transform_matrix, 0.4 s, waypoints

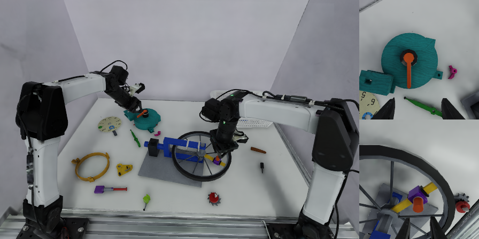R 250 -151 122, 0 1 -100, -94 -35 0, 25. L 491 224 144, 40 -33 -85, -59 -81 4, 50. Camera -174 11 666, 75 0 -66, 2 -100 2
right matrix: 0.353 -0.936 -0.001 0.250 -0.936 -0.353 0.008 -0.151 -0.008 -0.002 -1.000 0.122; gripper: 0.025
left matrix: 0.702 -0.589 0.399 0.491 -0.489 -0.807 -0.331 0.224 0.517 0.038 -0.855 0.144; gripper: 0.050

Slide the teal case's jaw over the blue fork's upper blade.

right gripper: 0.024
left matrix: 0.736 -0.519 0.436 0.529 -0.450 -0.855 -0.259 0.211 0.507 -0.005 -0.862 0.109
